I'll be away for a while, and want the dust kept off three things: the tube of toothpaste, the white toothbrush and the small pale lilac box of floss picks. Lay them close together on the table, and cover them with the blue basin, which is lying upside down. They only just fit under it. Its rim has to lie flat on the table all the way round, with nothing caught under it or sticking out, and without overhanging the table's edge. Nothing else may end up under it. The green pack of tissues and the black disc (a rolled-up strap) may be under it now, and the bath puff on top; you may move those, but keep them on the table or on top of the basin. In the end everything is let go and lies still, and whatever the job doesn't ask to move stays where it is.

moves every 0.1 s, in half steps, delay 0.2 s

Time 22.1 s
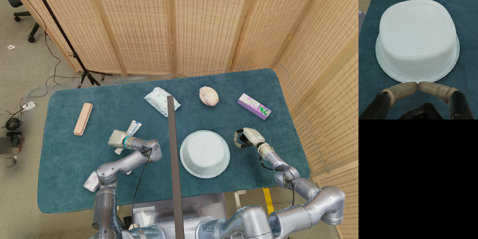C565 R567781348434574490485500599000e614696265 L428791356520590538409503541026e433718293

L517498462500516500490
L521500444500520500490
L525498439500524500490
L523498444498522502490
L520502448500524502490
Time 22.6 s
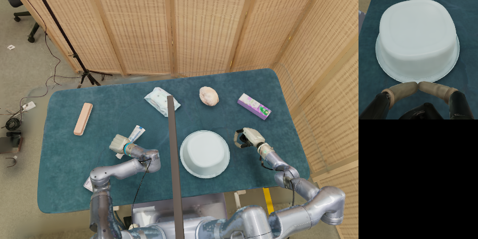C565 R567781348434574490485500599000e614696265 L433791348525590535414504552026e427719290

L523508446502530500490
L518532452500520500490
L512550465
L510550483
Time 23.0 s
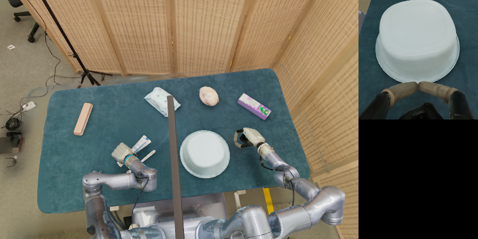C565 R567781348434574490485500599000e614696265 L437792337530590530425503566026e421721286

L505538495
L502524502
L502520500
L502514500
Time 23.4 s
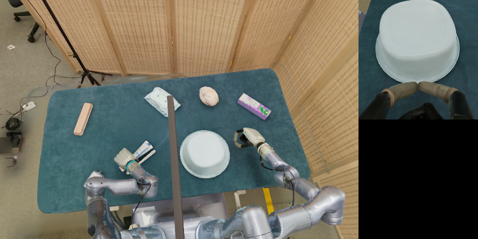C565 R567781348434574490485500599000e614696265 L438801333530590530426503567026e422725283

L500510498e505496507
L502504500500500500528e505492511
L500500500500500500528
L500488502500500500517
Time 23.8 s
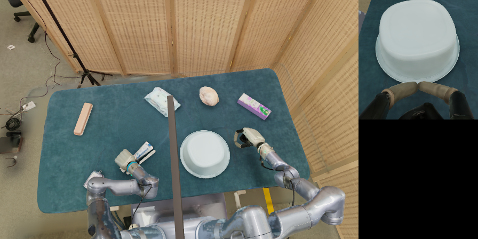C565 R567781348434574490485500599000e614696265 L439803333531590530426503567028e423726283

L500480500498500500505
L502456500
L502440500
L500446502
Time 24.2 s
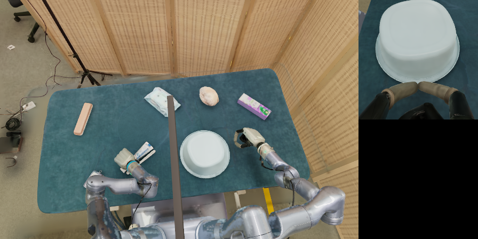C565 R567781348434574490485500599000e614696265 L438800333531591529426503567044e422724284

L500460500
L502480498
L502494500
hold
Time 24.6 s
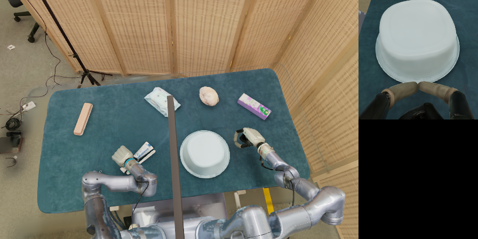C565 R567781348434574490485500599000e614696265 L438790333531590530426503567044e420720286

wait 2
L481502488498498502507
L460504477496496502507
L442506467496492503513
L438506462496490503511
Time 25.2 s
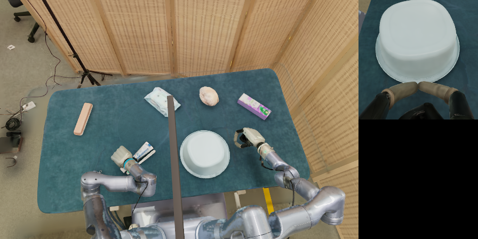C565 R567781348434574490485500599000e614696265 L436790332530591529425504566046e419719286

L438506464496492503506
L438504466495492505511
L438506464493492505511
L442506465494492503507
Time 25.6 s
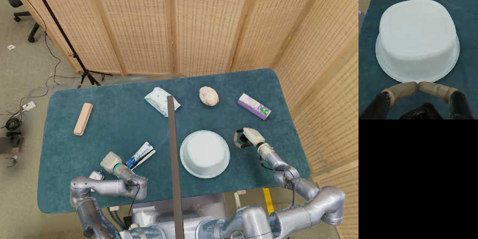C565 R567781348434574490485500599000e614696265 L424791325526592528421504561057e411718281

L440506463494492503512
L438506462494492503511
L440506463496492503507
L440508463496492503512
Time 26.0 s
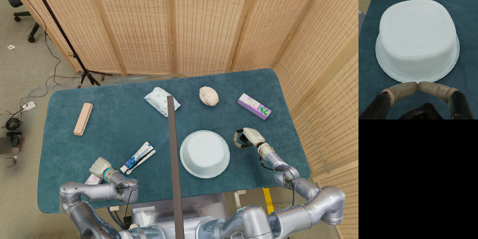C565 R567781348434574490485500599000e614696265 L411792318521594525418504556069e404715276

L444508467494494503511e472478479
L451506472496494502506e478478483
L464506478496494502500
L474512481496496502507
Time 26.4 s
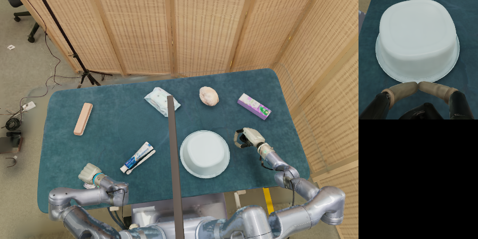C565 R567781348434574490485500599000e614696265 L399793311518596523414503552079e398712271

L480516485498498502507
L481516488498498502505
L485512492
L489510493
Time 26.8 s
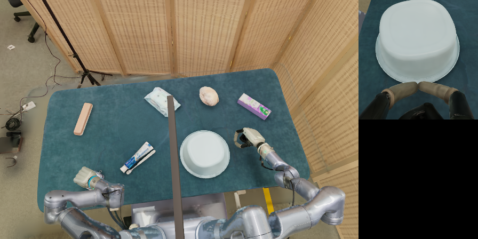C565 R567781348434574490485500599000e614696265 L394795308516596522413503549084e396711268

L489510493
L489510495
L489510495500498500500
L489508495
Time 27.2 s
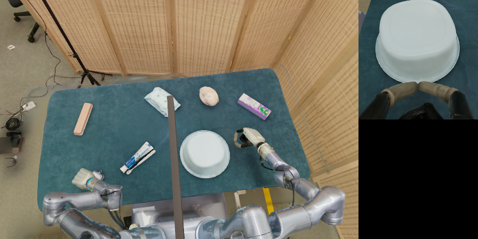C565 R567781348434574490485500599000e614696265 L392797306516596521413504549084e395711267

L495504495
hold
hold
hold
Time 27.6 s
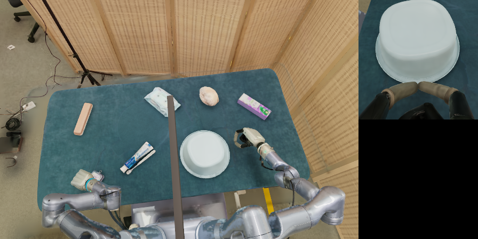C565 R567781348434574490485500599000e614696265 L390798306516596522412504548084e395711266

L498520500
L496538500498500502500
L500534498
L502520500
L502508502500500500460
L504504500500500500460
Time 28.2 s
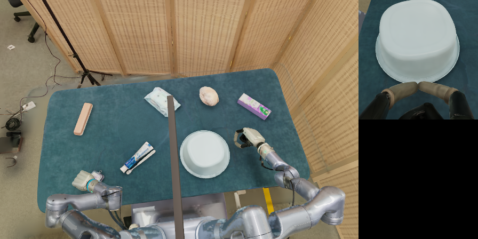C565 R567781348434574490485500599000e614696265 L389803305515597521412503548084e396714266

L502502500500500500481
L502500500500500500487
L500500500500500500487
L500502500500500500487
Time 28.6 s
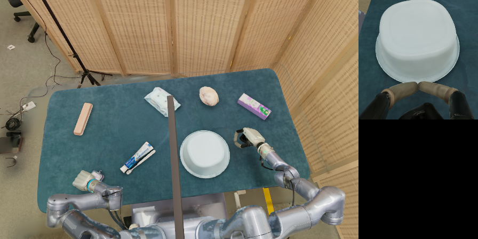C565 R567781348434574490485500599000e614696265 L390804306515597521412503548060e396714266

L502476500
L502450500
L498436504
L498436502
L498462502
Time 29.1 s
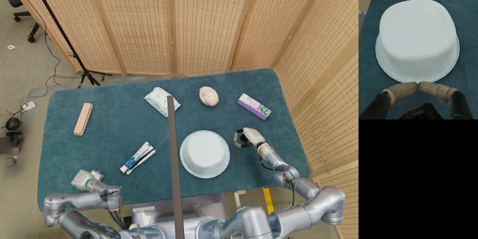C565 R567781348434574490485500599000e614696265 L390798305515597520412504548060e395711266

L498488502
hold
hold
hold
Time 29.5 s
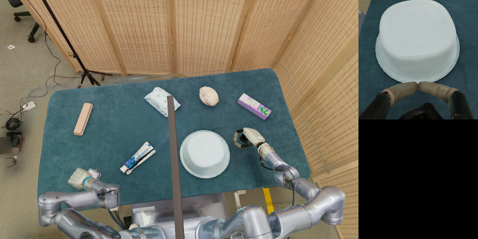C565 R567781348434574490485500599000e614696265 L390791306515597521412503548060e394707267

L524498505500504498490
L547498512500506498490
L566500518500510500490
L570500518500510500490
L571500517500510500490
L569498516500510500490
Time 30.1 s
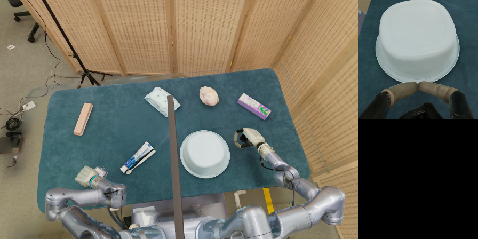C565 R567781348434574490485500599000e614696265 L399791308516597520415503552060e398711271

L571498517500510500490
L569498516500510500490
L569498516500510500490
L568498518500510500490e556508541
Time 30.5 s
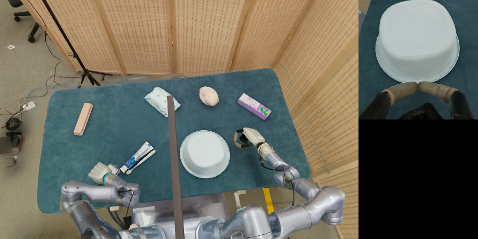C565 R567781348434574490485500599000e614696265 L414791312518597519419504559060e407716278

L568500518500508500490e558504541
L567500516500510502490
L569498516500510500490
L567498516500510500490
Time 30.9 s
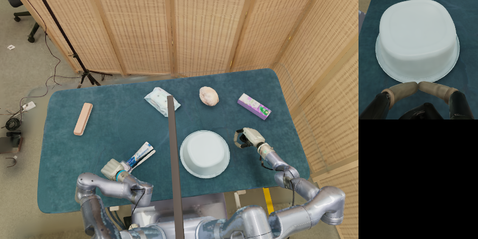C565 R567781348434574490485500599000e614696265 L428791315519597518423504564060e418718286

L566500518500510500490
L568504518500510500490e565492528
L568506518500510500490e565486530
L557530511498510502490
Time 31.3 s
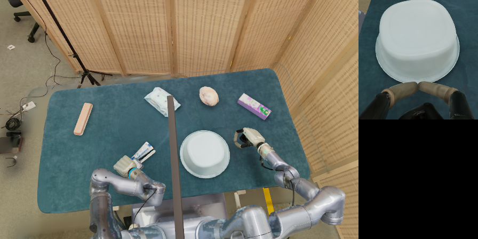C565 R567781348434574490485500599000e614696265 L442791319521597516428504570060e429720290

L545550509
L526536505
L510524503e521494507
L500528502e517492508
